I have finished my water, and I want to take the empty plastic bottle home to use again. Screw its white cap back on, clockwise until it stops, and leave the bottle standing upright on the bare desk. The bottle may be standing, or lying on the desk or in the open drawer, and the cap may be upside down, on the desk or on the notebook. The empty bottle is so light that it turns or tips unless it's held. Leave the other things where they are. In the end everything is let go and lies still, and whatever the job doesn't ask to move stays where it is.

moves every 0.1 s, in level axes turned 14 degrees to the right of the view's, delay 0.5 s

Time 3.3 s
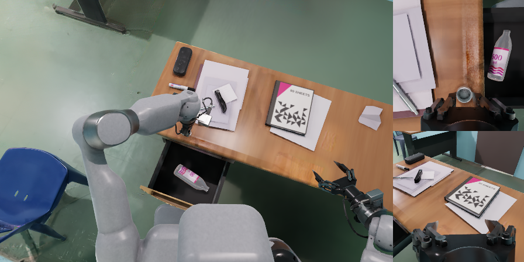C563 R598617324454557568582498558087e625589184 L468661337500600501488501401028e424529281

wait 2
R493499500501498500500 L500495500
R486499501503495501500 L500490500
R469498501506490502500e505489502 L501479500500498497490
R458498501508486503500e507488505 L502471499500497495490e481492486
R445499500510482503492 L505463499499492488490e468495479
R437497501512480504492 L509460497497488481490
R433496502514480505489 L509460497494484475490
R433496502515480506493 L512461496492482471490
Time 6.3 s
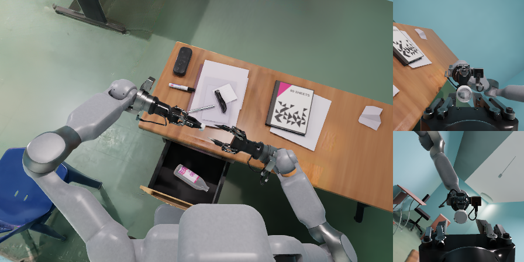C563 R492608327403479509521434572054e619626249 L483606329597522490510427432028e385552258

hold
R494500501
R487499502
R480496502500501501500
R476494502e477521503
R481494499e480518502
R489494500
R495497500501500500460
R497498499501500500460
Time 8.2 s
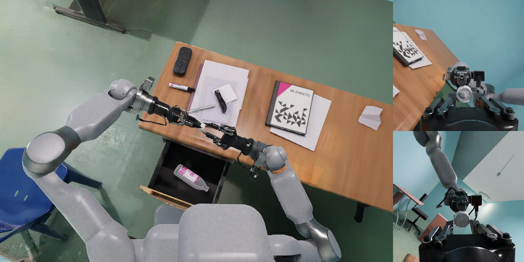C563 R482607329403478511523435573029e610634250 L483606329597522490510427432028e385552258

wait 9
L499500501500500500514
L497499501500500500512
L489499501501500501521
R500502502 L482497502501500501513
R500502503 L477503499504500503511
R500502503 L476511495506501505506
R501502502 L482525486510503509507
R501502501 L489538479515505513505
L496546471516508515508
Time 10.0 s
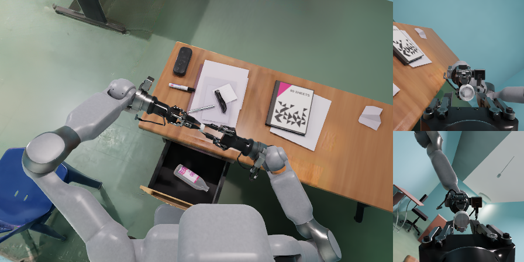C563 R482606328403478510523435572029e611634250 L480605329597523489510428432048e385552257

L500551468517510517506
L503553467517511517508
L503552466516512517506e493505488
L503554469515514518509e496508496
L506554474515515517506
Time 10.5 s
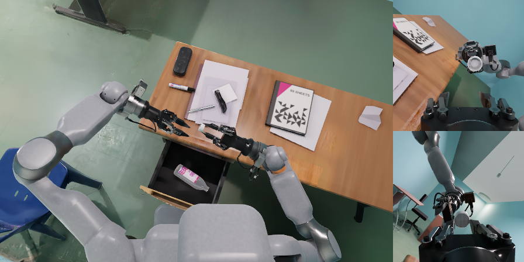C563 R482606328403478511523435572029e610634250 L472622322589545490517447417058e382550251

L508556479514518518509
L507560481512519519506
L507561484511520519509
L505562484510520520507e526514541
L505555485507518518508e528518539
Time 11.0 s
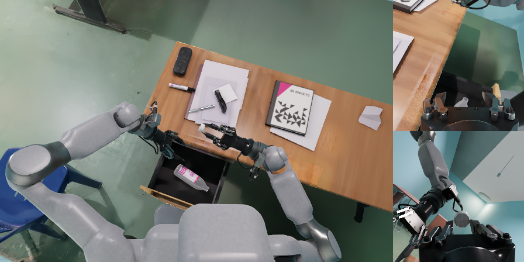C563 R482606328403478511523435572029e611634250 L472652309565575492509482402070e382551251

L508546486504516514505
L504532492503511510500
L501522494501507507500
L498510497500503503500
L499503498
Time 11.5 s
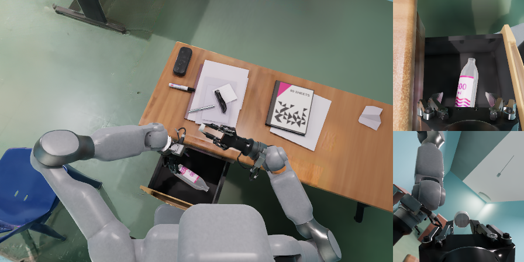C563 R482606329403478511523435572029e611634250 L474682302532595494478501402082e392553266

hold
hold
hold
L499506499
L501513499
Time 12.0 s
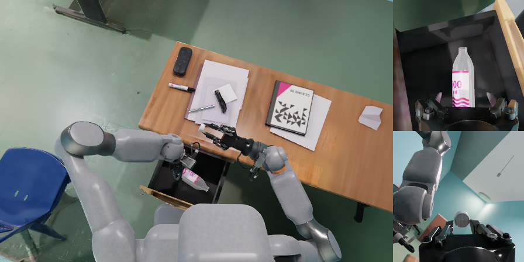C563 R482606329403478511523435572029e611634250 L475692300521598494466501406085e400558276

L503524498
L505531497
L505535495499501501500
L506535495
L507535496
L507536496
L506532496
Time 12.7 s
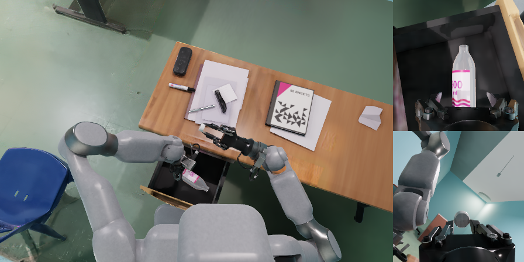C563 R482606329403478511523435572028e611634250 L476700300521598494467501406085e402563278

L506527497
L504518498
L503510499e500513498
L501504500500501500460e497508497
L501500500500500499460
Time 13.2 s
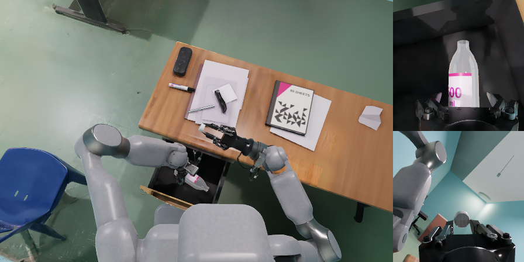C563 R482606329403478511523435572028e611634250 L479717298520598493466501406085e407575282

L501499501500500500460
L501499501500500500460
L502499501500500500460
L501499500500500500460
hold
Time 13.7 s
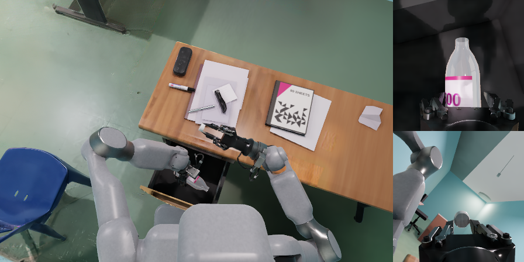C563 R482606329403478511523435572028e611634250 L480723297520598493465500406060e409581282

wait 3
R501500501504501498490 L500494500
R502501501509503495490 L500489500
R505500501520506490490 L500475501
R507500499528508486490 L499464501
R510499499535508482490 L500452502
R511499498540507478490 L500446501
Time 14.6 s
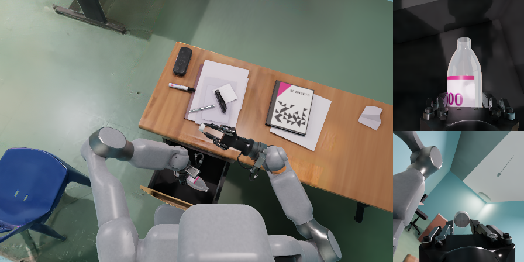C563 R482607329403479511522433571028e611633249 L480722297520598493465500406060e408579282

R512498499541504476490 L501443502
R511498497541501476490 L501442502
R511499498541498475490 L499442505501500498490
R510500498539496474490e524470514 L499443507502500496490
R510499500539494473490e531458521 L496443515504499492490
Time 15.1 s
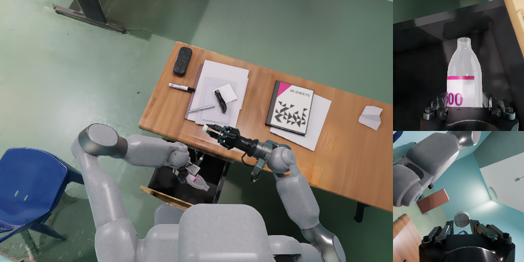C563 R487610331402502520503403524028e615630248 L480703297520598492465500406060e404568279

R510501497538491471490 L495442520505498488490
R508501496532489474490 L491444529506497485490
R506499497527489477490e520456522 L490446535507497482490
R504501498519492484490e518458517 L489452544507497482490e474510463
R502500497512494490490 L489457550507496482490e481515475
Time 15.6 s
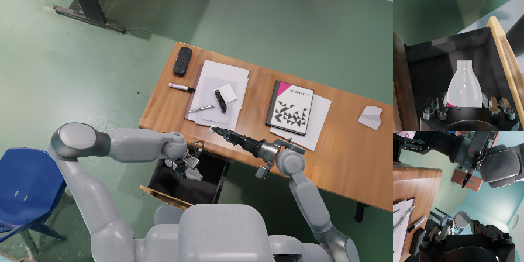C563 R494613332410531530458422453028e623620251 L480674299526596494465503406060e395551269

R500501497505497495490 L491463562509496482490
R499499497e508478504 L487465575510494484490
R499500497e510472503 L489475559506496486490
R500500498 L492481549505497488490
R498500497 L494488533503498492490
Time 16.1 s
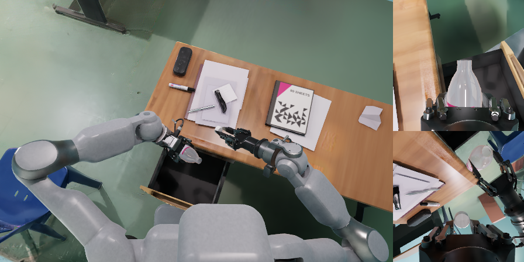C563 R498614332420549534447468421028e632602260 L477649313555584500471519406061e383549253

R498499498e505482503 L495492522502498495490e501512505
Re506479502 L498497510e500509502
L499499504
hold
hold
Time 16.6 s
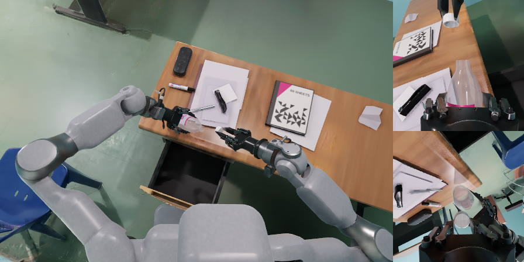C563 R497614332420549534447469421028e635594261 L474636341572568514483537409061e382554253

hold
hold
hold
hold
hold
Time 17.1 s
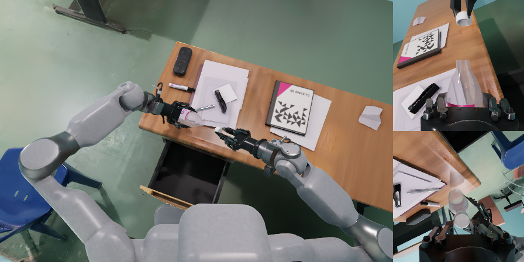C563 R497614331420549534447470421028e635591262 L473635343574566515485538409061e382557254

hold
L503498499501500503490
L507496497501500505490
L514489494503499507490
L519487492504499510490
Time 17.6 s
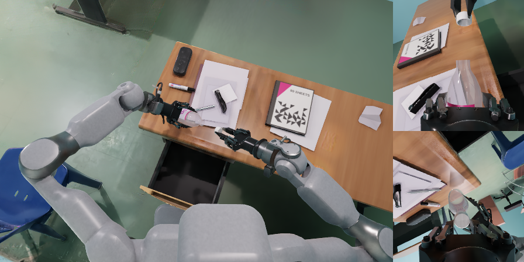C563 R497614331420549534447470421028e636590262 L473635343574566515485538409061e382556254

L518488490503500508490
L514492492502501506490
L507497495501501504490
L504499498
hold
hold
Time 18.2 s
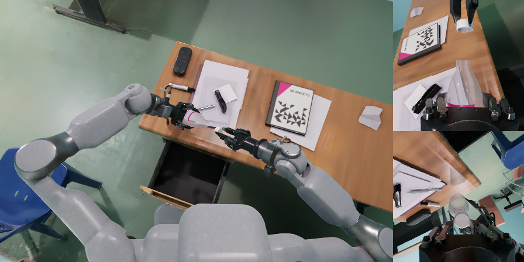C563 R497614331420549534447470421028e636590262 L479630342564574520483540410061e383551254

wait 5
R497503502
R493505503
R489509507500501501490e493507511
R486511510e492507514
R490510508
R493505505
